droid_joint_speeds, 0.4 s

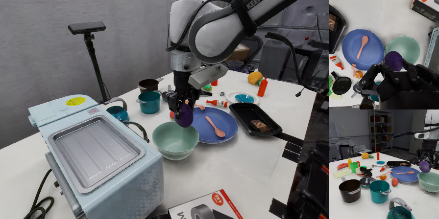R joints 6 20 9 -108 -5 127 24, 598 154 152, -3 -1 -100, 11 99 -2, 60. Camera 311 572 492, 57 -62 -54, -75 -66 -2

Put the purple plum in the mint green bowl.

[0.09, 0.22, -0.01, 0.10, -0.04, 0.14, 0.12, 0.77]
